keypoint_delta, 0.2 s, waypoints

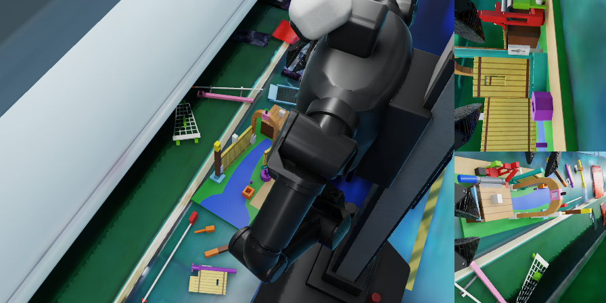R 216 1076 1070, -59 57 -57, -70 0 72, 22. L 157 1161 777, -54 25 80, -83 0 -56, 76. Camera 1265, 0 83 56, 100 0 0

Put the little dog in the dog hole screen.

R500500500497500503503500496 L504496495497500499504499504
